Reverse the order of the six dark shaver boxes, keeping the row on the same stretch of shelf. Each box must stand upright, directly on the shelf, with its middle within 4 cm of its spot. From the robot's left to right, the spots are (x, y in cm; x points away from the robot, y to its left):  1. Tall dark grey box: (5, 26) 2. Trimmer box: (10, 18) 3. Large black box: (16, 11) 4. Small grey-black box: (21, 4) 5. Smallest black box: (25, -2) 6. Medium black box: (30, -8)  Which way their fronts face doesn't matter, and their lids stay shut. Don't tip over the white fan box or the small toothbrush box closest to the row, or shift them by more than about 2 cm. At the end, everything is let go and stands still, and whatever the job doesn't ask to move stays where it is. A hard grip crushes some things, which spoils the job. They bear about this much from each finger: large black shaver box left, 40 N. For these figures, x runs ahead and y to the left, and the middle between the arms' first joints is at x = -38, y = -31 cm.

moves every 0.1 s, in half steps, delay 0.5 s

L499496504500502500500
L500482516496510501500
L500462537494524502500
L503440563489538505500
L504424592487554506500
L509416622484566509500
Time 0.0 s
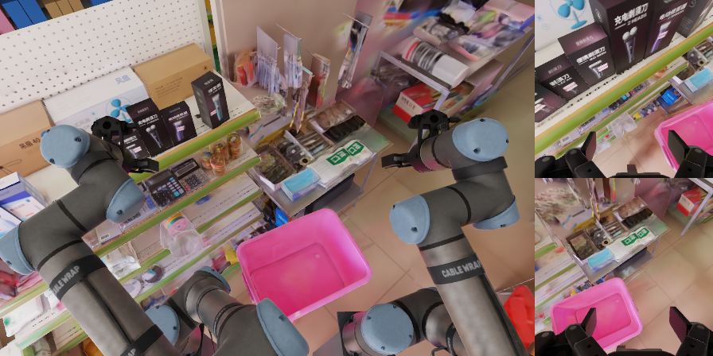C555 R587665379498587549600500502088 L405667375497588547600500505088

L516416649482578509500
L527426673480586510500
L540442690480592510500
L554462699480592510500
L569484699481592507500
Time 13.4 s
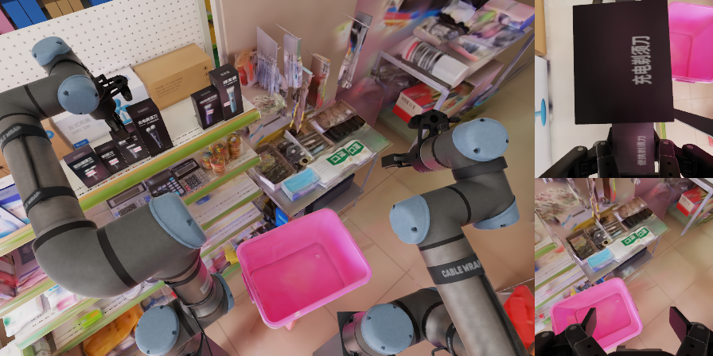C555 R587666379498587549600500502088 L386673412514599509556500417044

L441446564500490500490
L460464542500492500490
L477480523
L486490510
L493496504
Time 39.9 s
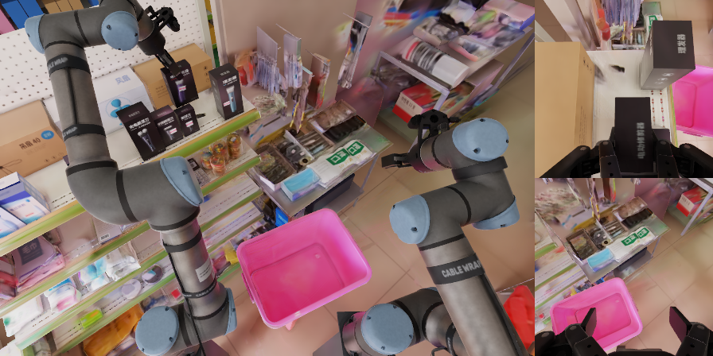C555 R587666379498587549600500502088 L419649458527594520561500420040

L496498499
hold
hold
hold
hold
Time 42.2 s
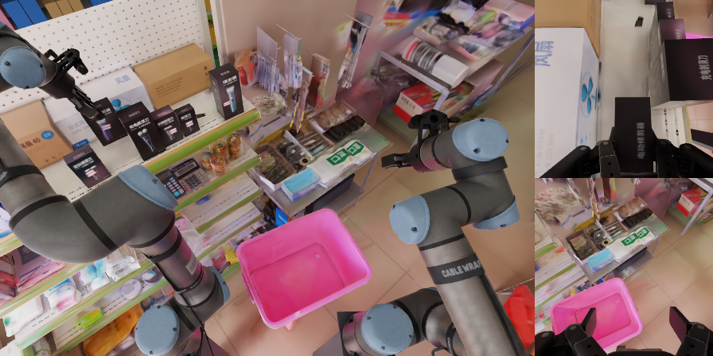C555 R587666379498587549600500502088 L366660422527594520561500421040

hold
hold
hold
hold
L507506494
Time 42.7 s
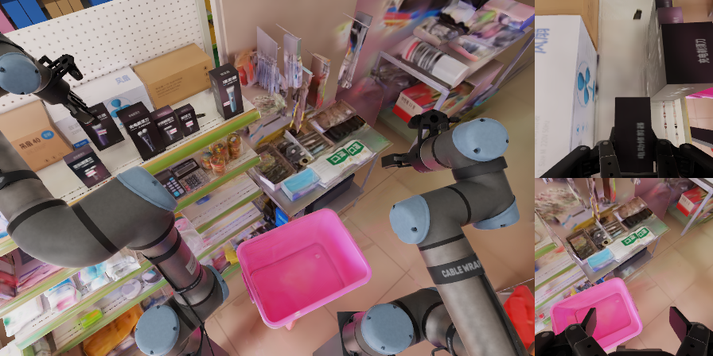C555 R587666379498587549600500502088 L364661419527594520561500420040

L513514488
L520520482
L525522477
L528522472
L530520467
L530518465
L529516463
L529514463
L529512463
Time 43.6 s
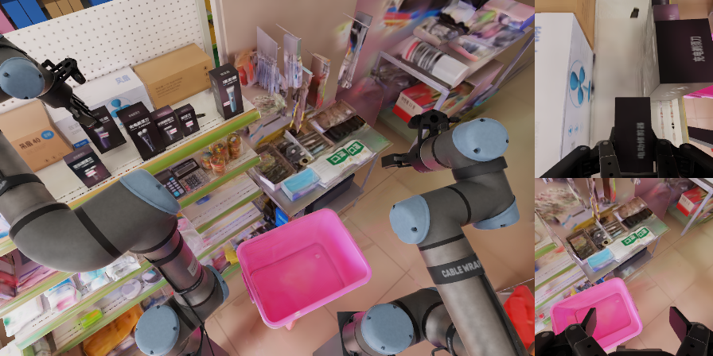C555 R587666379498587549600500502088 L366663417527594521561500420040

L529512463
L529512461
L529512461
L529512461
L527514463
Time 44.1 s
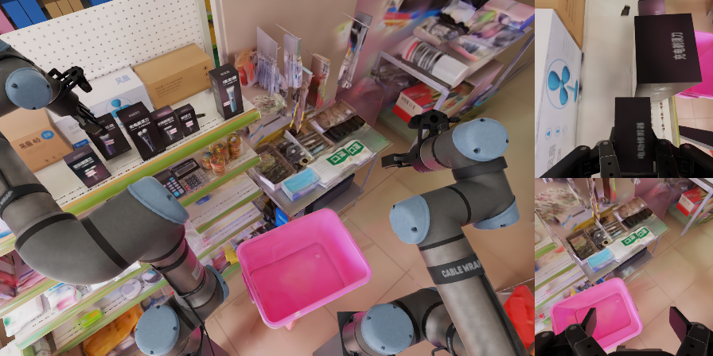C555 R587666379498587549600500502088 L371666411527594520561500420040

L521516471
L515518479
L509514487500500500520
L504510493500500500520
L501506498500500500520
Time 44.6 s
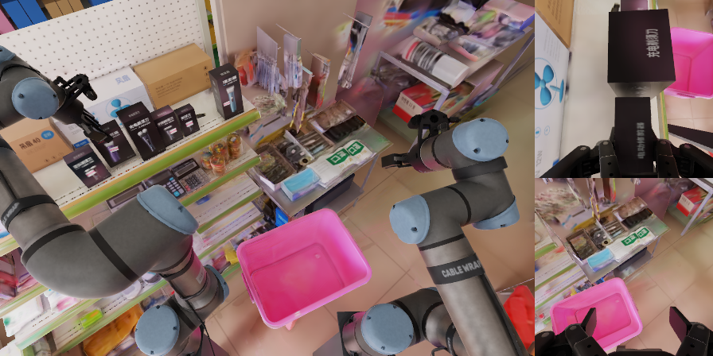C555 R587666379498587549600500502088 L375667406527594521561500420039

L501504498500500500520
L500494500500500500519
L500484500
L495458497
L493436496
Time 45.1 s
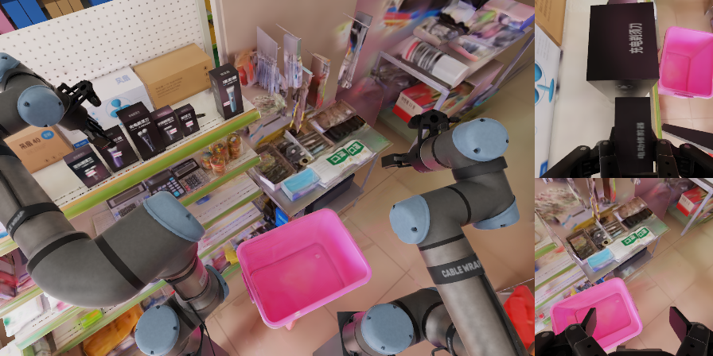C555 R587666379498587549600500502088 L377669403527594521561500420040

L469420477500498500505
L445410459500494500505
L423408440500492500505
L408408428500490500505
L408418428499490498500
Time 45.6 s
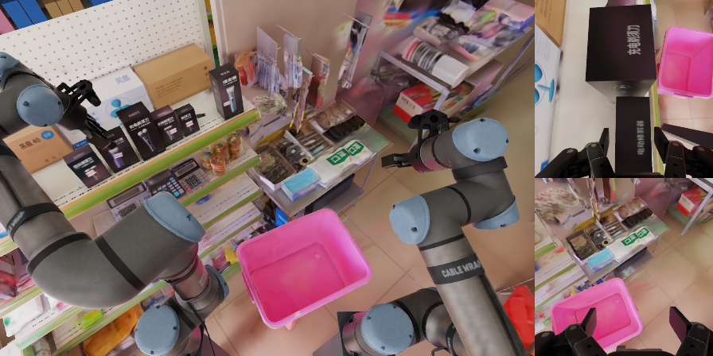C555 R587666379498587549600500502088 L377667403527594521561500420059

L413426431499490498500
L437448451499494498500
L458466468
L476480482
L487490491
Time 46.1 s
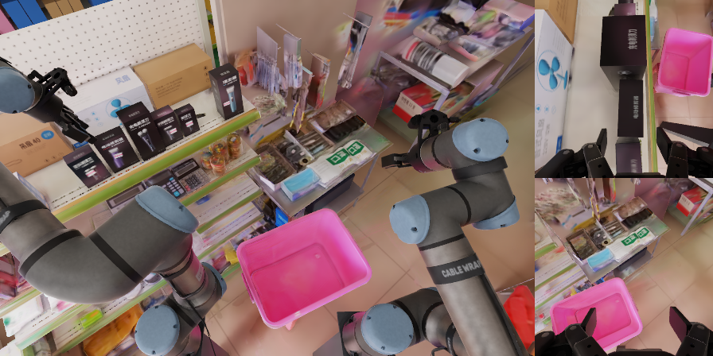C555 R587666379498587549600500502088 L367653395526594522563500423064

L495494497
L498498499
hold
hold
hold
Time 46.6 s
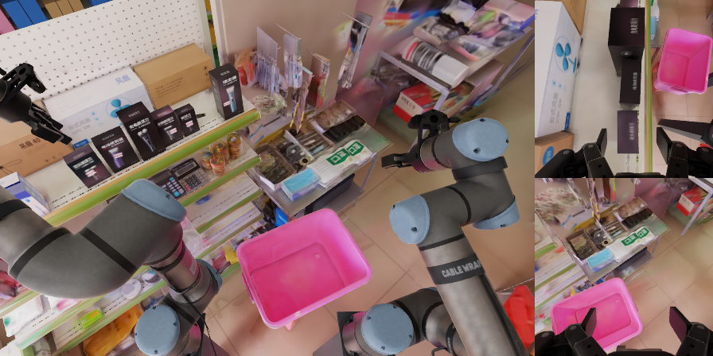C555 R587666379498587549600500502088 L360647389526594522565500424064

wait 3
L501514502
L501524502
L500534500
L500540500
L500544500
L500546500
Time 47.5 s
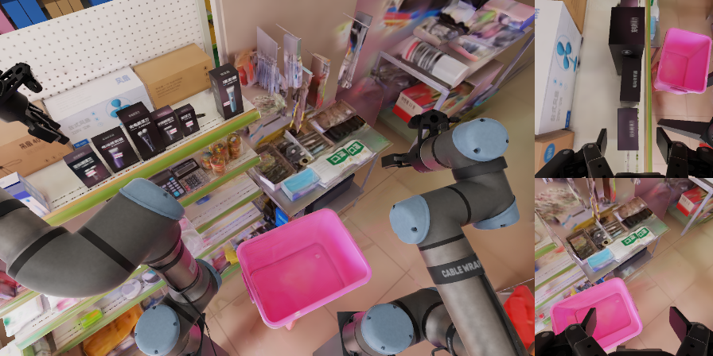C555 R587666379498587549600500502088 L359647389526594522565499424064

L499548498
L499548498
L499548498
L499548498
L499548498
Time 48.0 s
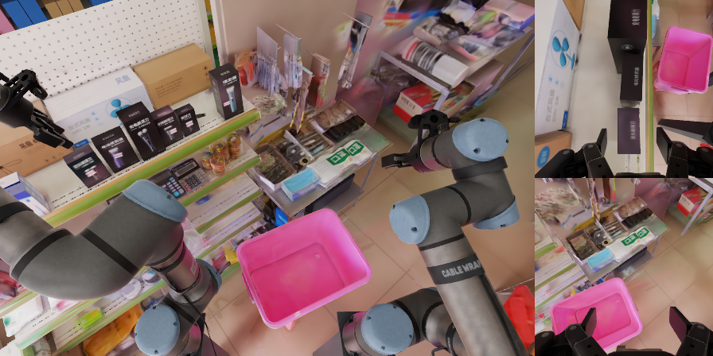C555 R587666379498587549600500502088 L359653389526594522565499424064

L499546498
L499546498
L499546498
L499548498
L499548498
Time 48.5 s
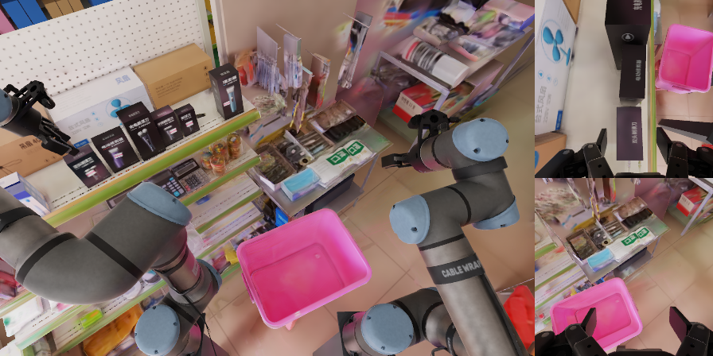C555 R587666379498587549600500502088 L359660389526594522565499424064

L499544498
L499538498
L498532499
L498526499
L498518499501502502460
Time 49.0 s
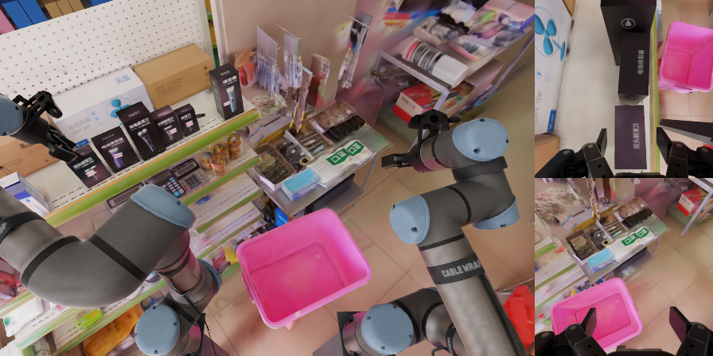C555 R587666379498587549600500502088 L359667389526594522565499424064

L498512499501502502460
L499506498501502502460
hold
L500502500500500500460
L500500500500500500460
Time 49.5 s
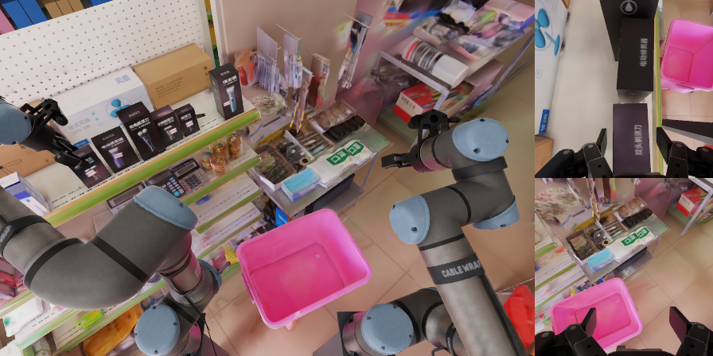C555 R587666379498587549600500502088 L359673389526594522565499424064

L495492505500500500460
L492484508500500500460
L478470525
L465458539
L451440565500502500490
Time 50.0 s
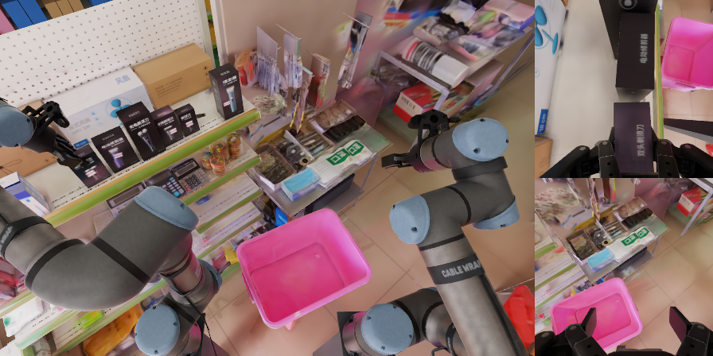C555 R587666379498587549600500502088 L359674389526594522565500424041

L443428586500506500490
L447426595500508500490
L454428598499512498490
L471448574499510498490
L483466550499506498490
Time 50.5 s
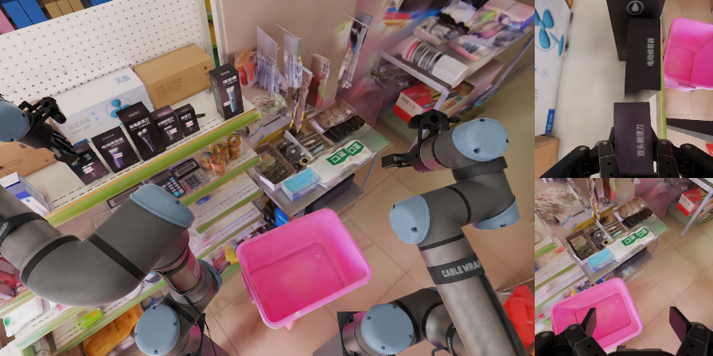C555 R587666379498587549600500502088 L357671391526594522565500424041

L491480529
L496490516
L498494507
L499496504
hold
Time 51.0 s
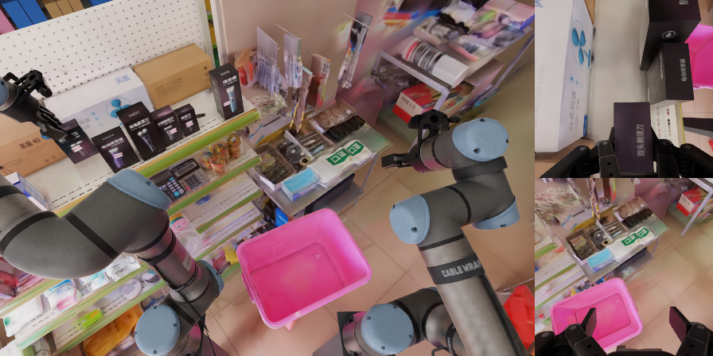C555 R587666379498587549600500502088 L349660405527594521561500421041

hold
hold
hold
hold
L509502510
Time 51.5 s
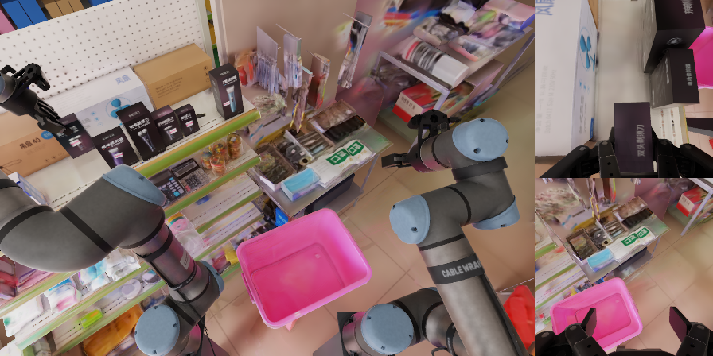C555 R587666379498587549600500502088 L349659407528594520561499420041

L530502542
L566502590499502502490
L614504643
L666502691499500504490
L646502661
L688504681
L730506690
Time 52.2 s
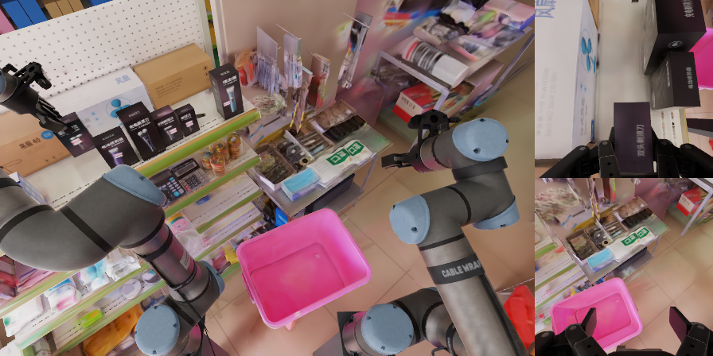C555 R587666379498587549600500502088 L351659410528594520561499421041

L693504650
L732506656
L673504610
L708506615
L727508610501500498490
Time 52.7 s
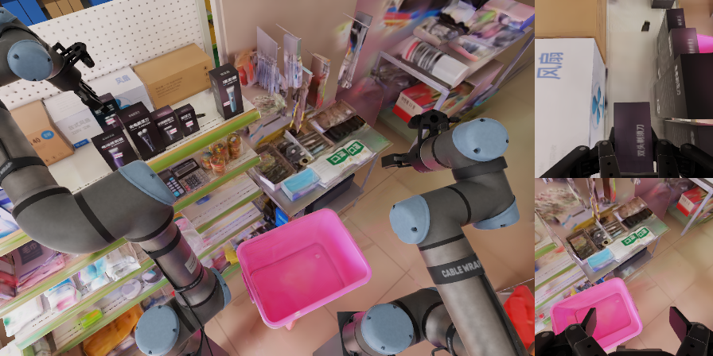C555 R587666379498587549600500502088 L374660435526594520561500420041

L685506584
L682506573
L643504552
L601504537
L564502522
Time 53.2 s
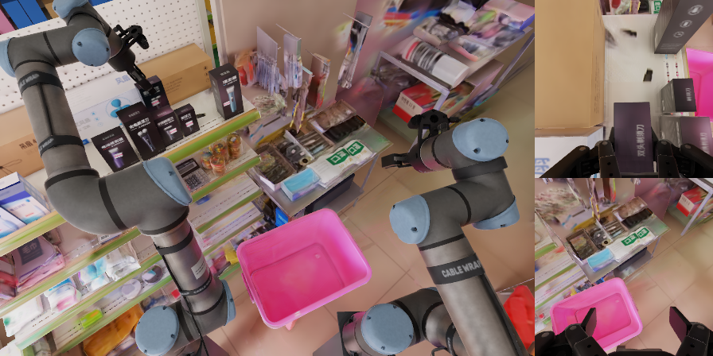C555 R587666379498587549600500502088 L402660454526594520561500421041

L534502511
L516500506
L507500504
hold
hold
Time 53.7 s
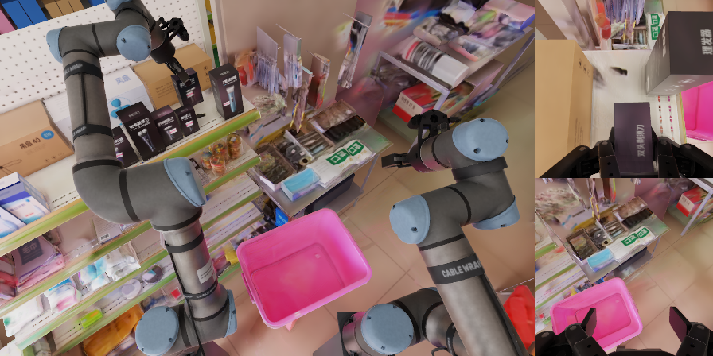C555 R587666379498587549600500502088 L427661465527594520561499421041

hold
hold
hold
hold
L504508493
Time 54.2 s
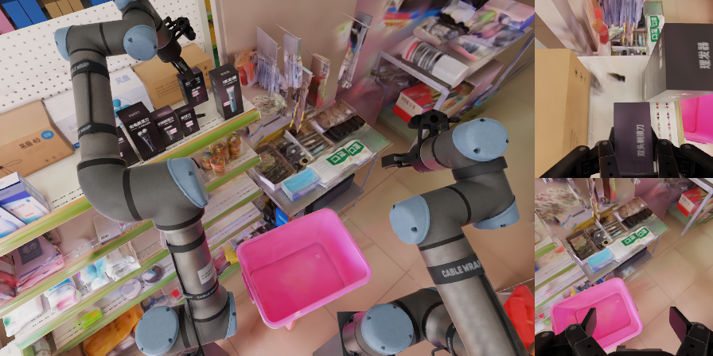C555 R587666379498587549600500502088 L430661466527594520561499421041

L510516485
L517522479
L522524473
L525526470
L527528470
L526528468
L526528468
L528528467
L528526465
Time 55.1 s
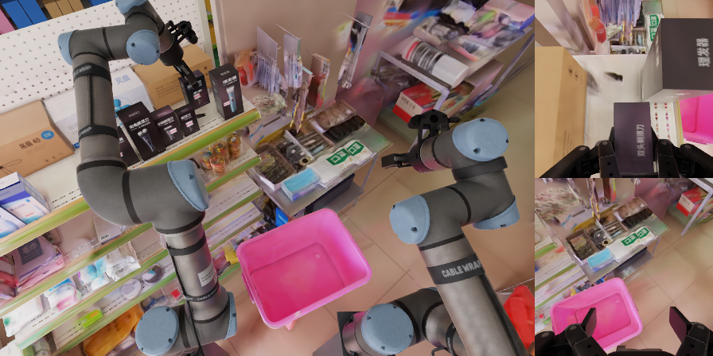C555 R587666379498587549600500502088 L432664464527594520561500421041

L528526465
L527524463
L523522469
L519518472
L513518480
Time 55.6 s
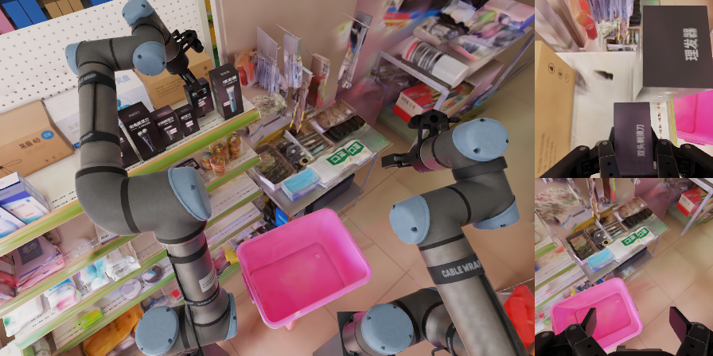C555 R587666379498587549600500502088 L436668460527594520561500421041

L508518485
L506514490502500499520
L505510495502500499520
L503506495500500500520
L503502497500500500520
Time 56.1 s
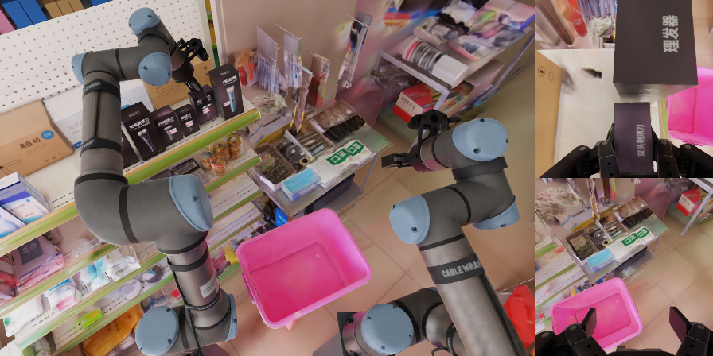C555 R587666379498587549600500502088 L439672455527594520561500421041

L501494498500500500519
L501488498
L501470498
L501452498
L501430498500500500526
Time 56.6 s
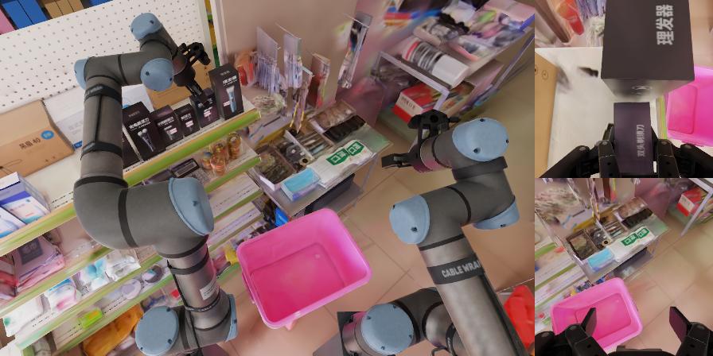C555 R587666379498587549600500502088 L440674454527594521561500421056

L500412500500500500526
L502400499499500498526
L502392501499500498526
L520394511506502490515
L532398520514502482500
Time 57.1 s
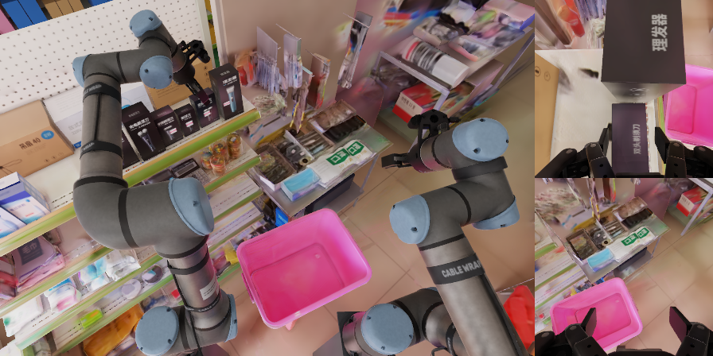C555 R587666379498587549600500502088 L440670454527594521561500420060

L553410533521504471500
L565418542527504463500
L575426548532504456500
L581428553533504454500
L577436547532504456500
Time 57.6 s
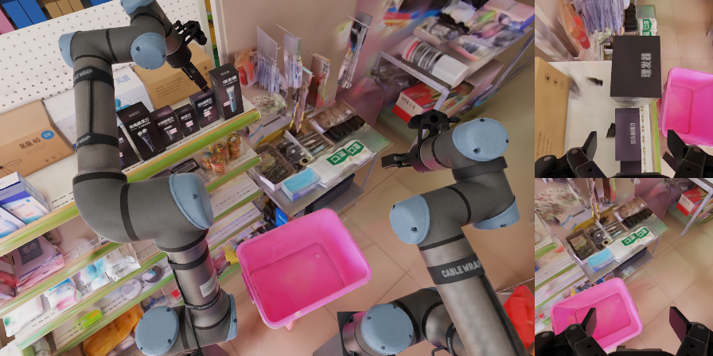C555 R587666379498587549600500502088 L442655455529593522560500420086

L570442543528504459500
L550458530521504471500
L532472518514502482500
L517484510508502490500
L507492504503500495500
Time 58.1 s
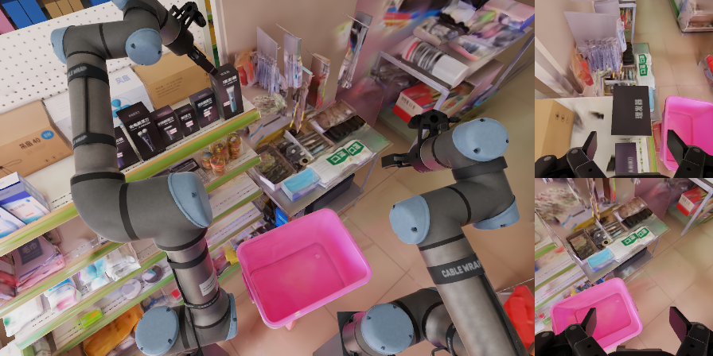C555 R587666379498587549600500502088 L451644461546583533559500419086

L502496501
hold
hold
hold
L500512500
